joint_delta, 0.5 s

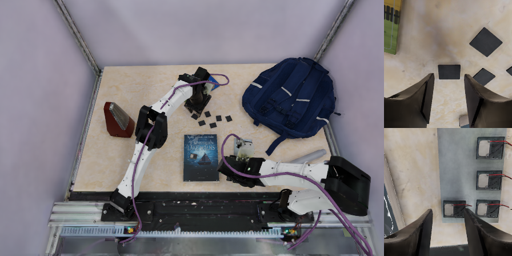R joints 65 74 34 -35 31 69, 148 -130 31, 54 -3 -84, -12 -99 -5, 39. L joints -31 146 135 -62 0 2, 454 39 29, 22 -15 -96, -54 -84 0, 39. Camera -156 21 970, 49 3 -87, 1 -100 -3

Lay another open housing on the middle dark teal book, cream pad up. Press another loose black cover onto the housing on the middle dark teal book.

R505553504496503512499 L500514479512500499499
